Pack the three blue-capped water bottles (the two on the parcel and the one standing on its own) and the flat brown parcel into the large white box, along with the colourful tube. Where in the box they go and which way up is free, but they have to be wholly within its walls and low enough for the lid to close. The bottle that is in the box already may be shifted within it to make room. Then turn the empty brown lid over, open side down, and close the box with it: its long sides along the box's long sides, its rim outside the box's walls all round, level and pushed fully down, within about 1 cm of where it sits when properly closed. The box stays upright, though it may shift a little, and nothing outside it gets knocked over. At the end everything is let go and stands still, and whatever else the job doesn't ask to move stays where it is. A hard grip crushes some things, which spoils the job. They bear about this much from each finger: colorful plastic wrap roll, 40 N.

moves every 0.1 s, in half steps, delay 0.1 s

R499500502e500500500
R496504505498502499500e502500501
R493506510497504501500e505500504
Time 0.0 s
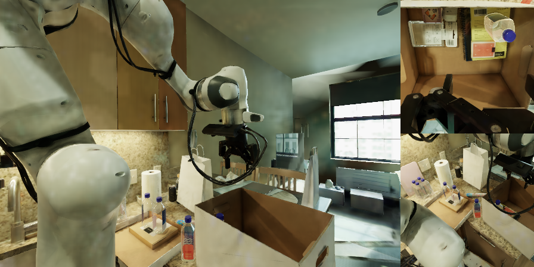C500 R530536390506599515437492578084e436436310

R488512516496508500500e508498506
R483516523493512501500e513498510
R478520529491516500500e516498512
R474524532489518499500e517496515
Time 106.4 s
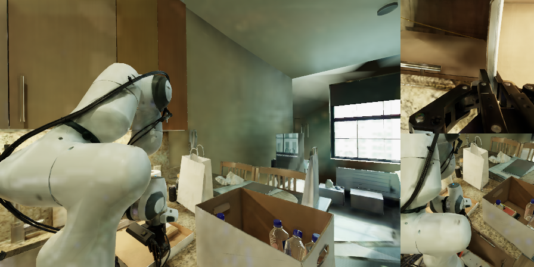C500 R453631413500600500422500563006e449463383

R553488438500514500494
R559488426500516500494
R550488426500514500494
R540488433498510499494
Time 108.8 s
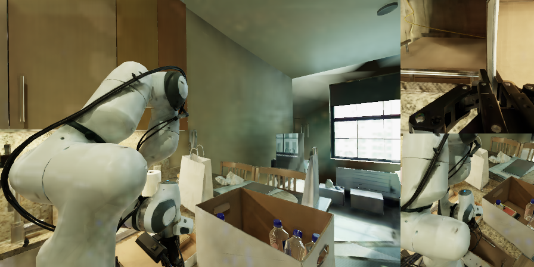C500 R469631395501600499428501569006e462463381

R498494508
R498494508
R498496508
R498496508
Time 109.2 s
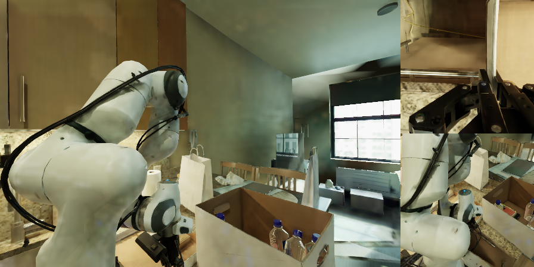C500 R469630395501600500428501570006e462462380

R497498505
R498500504
hold
hold
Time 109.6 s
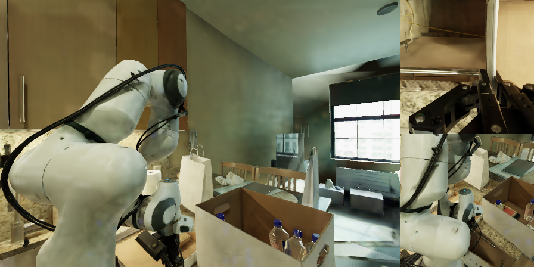C500 R469630395501600500428500570006e461462380

hold
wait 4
R499502502499500502516
R499502502499500502516
R499502502500500500515
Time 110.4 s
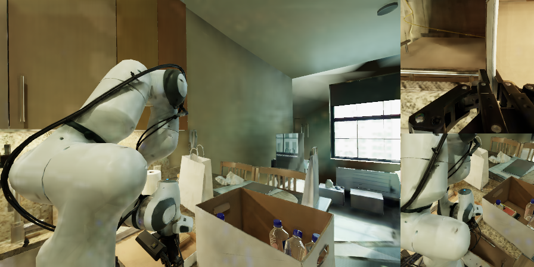C500 R469630395500600500428500570016e461462380

R502502501500500500506
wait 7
R503480499
R503460499
R501436503
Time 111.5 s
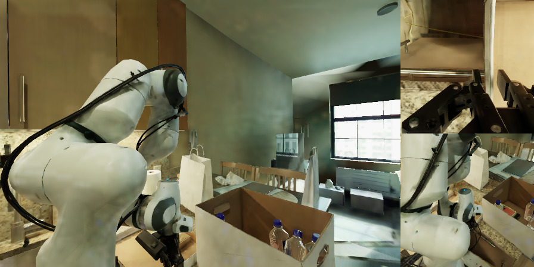C500 R469629396500600499429500570022e461460378

R498416504
R488418516
R477430531
R463452551499500497500
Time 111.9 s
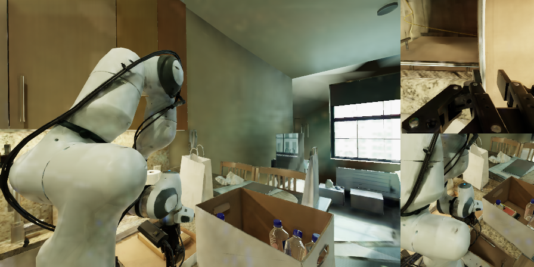C500 R469620400499600499428500570022e457454372

R454474567
R457488570
R458498577498502495478
R462504582498502495477
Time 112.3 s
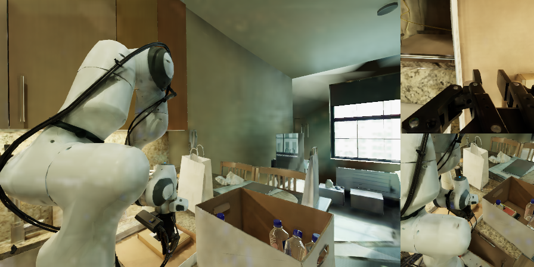C500 R462617409500600499428501569019e450451369

R462508588496502494481
R457514593497502497491
R458518595497502497500
R459520593495502496500
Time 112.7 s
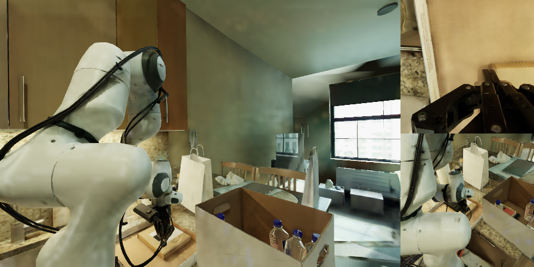C500 R456616422502600498428503569000e444452372

R461522594495502496500
R458522595496502494500
R457522597496500494500
R458522595496500494500
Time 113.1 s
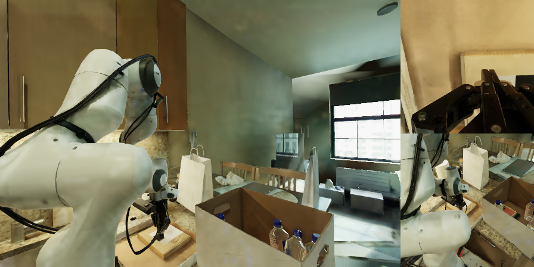C500 R450616435503600496428505570000e439456376

R457524597
R460524596
R460526596496500494500
R459526598496500494500
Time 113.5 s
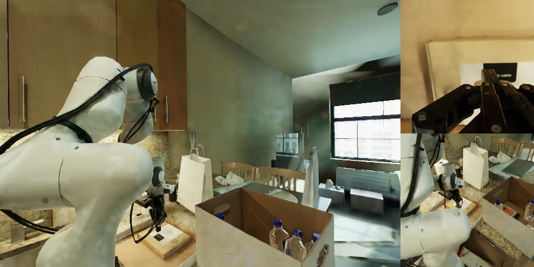C500 R445616447504600495429506570000e436460380

R457526597496500494500
R457528599496498494500
R457528599496498494500
R457530597496498494500
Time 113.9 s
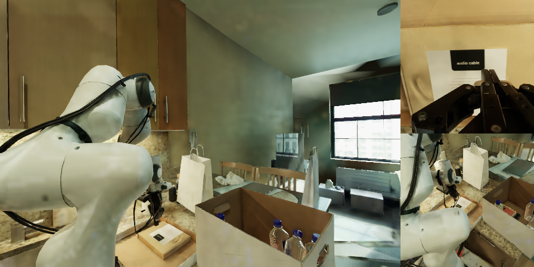C500 R438616462505600494429508570000e432466385

R468530573496498494500
R470530565499498493500
R473530558499498493500
R472528555499498493500
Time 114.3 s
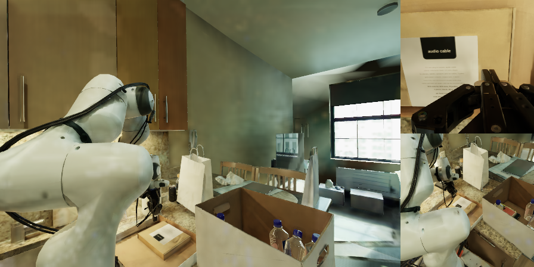C500 R434617472506600493429509570000e430472389

R474526552498498495500
R475524544498498495500
R480524533
R483524527
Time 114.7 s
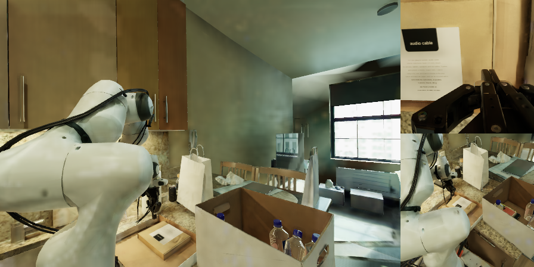C500 R431617478506600492429510570000e429477392

R483524523
R483524523
R482524520
R482524520
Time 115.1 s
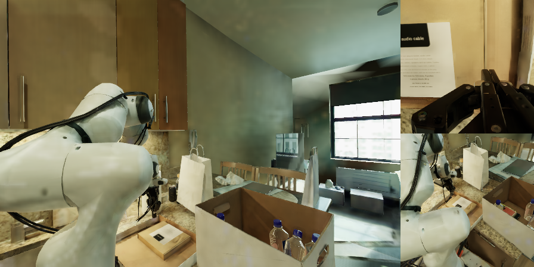C500 R430617481506599492429510570000e428479393

R483524518
R485524513
R486524507
R488524503
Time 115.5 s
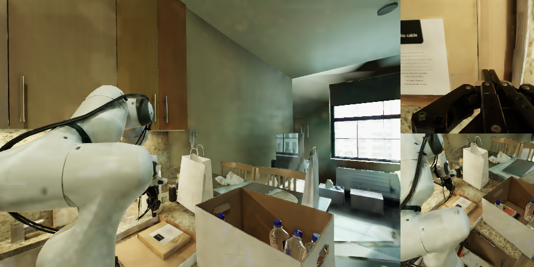C500 R429618483507599492429510570000e428481394

R488522501
R489522499
R489522499
R491520500
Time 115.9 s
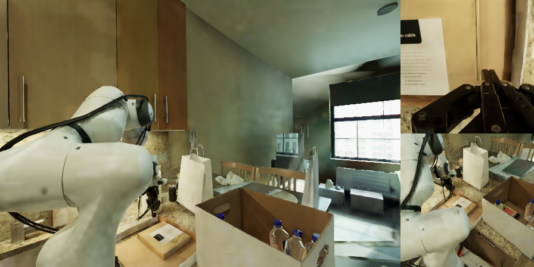C500 R429618483507599492429511570000e428481394

R493514501
R498506504
hold
R504496502
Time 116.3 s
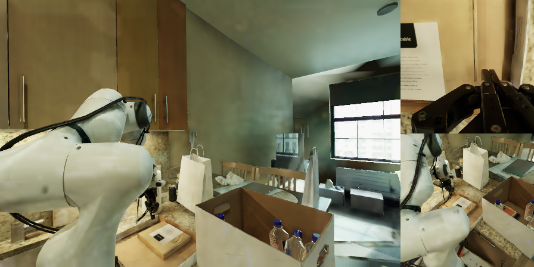C500 R428621483509599492429512569000e426483395

R502496501
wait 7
R485508493498498499500
R474518490498494499500
R464528488498492499500
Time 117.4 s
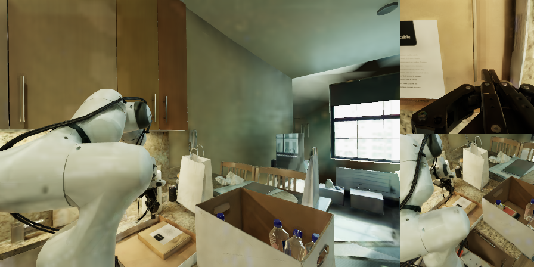C500 R427621483509599492428512568000e425484395

R458538485498492499500
R470550488500494500500
R482556496
R492550503
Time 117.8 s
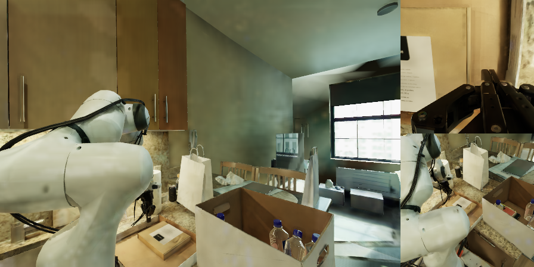C500 R422626480509599490426513565000e424486395

R498548510
R499542513
R498538514
R498536514
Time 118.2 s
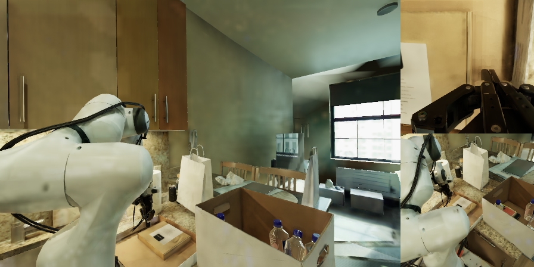C500 R422631479509599490425514565000e423489396

R497530516
R495528515
R496528514
R496530514
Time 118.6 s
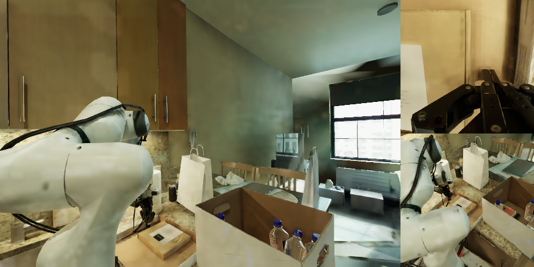C500 R422634480510599490425514565000e423491397

R496526514
R496522514
R496518514
R497518512
